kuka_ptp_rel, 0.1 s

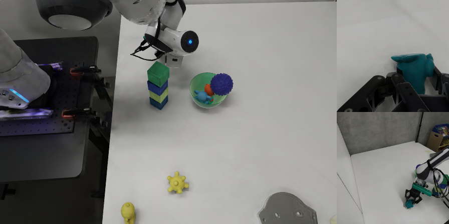R joints -18 63 33 -110 26 151 27, 481 279 26, -24 65 -72, 78 57 25, 43. Camera 461 -462 789, 3 46 -89, 100 -6 0

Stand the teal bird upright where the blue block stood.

PTP_REL {A1 -0.32, A2 -0.94, A3 0.52, A4 -1.01, A5 0.52, A6 0.12, A7 0.50}
GRIP(2.3)
